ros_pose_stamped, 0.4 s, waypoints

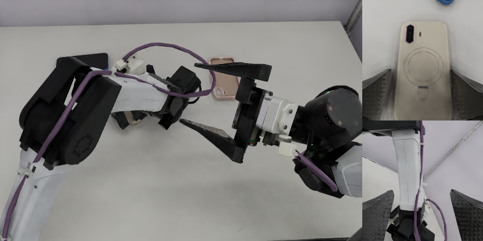R 226 -25 303, 12 95 29, 67 -29 68, 88. L 448 125 19, 66 66 -37, 70 -71 -1, 88. Camera -108 24 707, 58 -5 -81, -5 -100 2
right_pose: {position: {x: 0.2263, y: -0.0245, z: 0.3028}, orientation: {x: -0.262, y: -0.537, z: -0.760, w: 0.255}}
right_gripper: {position: 0.0881}
left_pose: {position: {x: 0.4482, y: 0.1254, z: 0.0190}, orientation: {x: -0.766, y: -0.311, z: -0.518, w: 0.219}}
left_gripper: {position: 0.0881}

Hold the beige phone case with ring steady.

right_pose: {position: {x: 0.2261, y: -0.0245, z: 0.3029}, orientation: {x: -0.262, y: -0.538, z: -0.760, w: 0.255}}
right_gripper: {position: 0.0882}
left_pose: {position: {x: 0.4473, y: 0.1245, z: 0.0209}, orientation: {x: -0.770, y: -0.310, z: -0.514, w: 0.215}}
left_gripper: {position: 0.0624}
